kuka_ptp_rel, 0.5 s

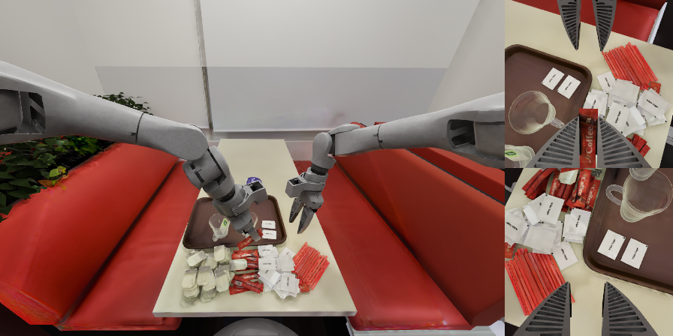R joints 28 -39 -122 -81 30 -11 61, 397 -147 87, -7 20 -98, 94 34 0, 50. L joints -37 44 120 -122 -104 45 18, 315 14 130, 24 -32 -92, -89 -45 -7, 23. Base. Camera -115 25 637, 87 0 -50, 0 -100 1

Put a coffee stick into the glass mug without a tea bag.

R: GRIP(51.0)
L: PTP_REL {A1 11.16, A2 17.93, A3 -3.27, A4 -0.47, A5 15.57, A6 -19.94, A7 -4.12}
L: GRIP(19.9)
